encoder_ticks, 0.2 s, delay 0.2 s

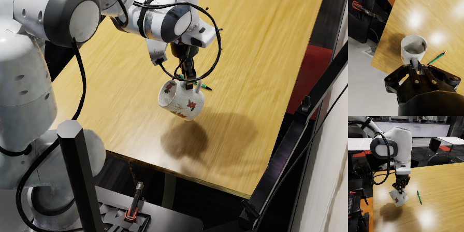R joints 28 4 -44 -135 -5 139 46, 488 -154 163, -1 -9 -100, 85 52 -6, 19. Camera -474 -453 1120, 64 23 -74, 33 -94 0
2366,2093,1550,513,1993,3630,2569,19

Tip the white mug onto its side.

2375,2000,1607,395,1551,3710,3129,0
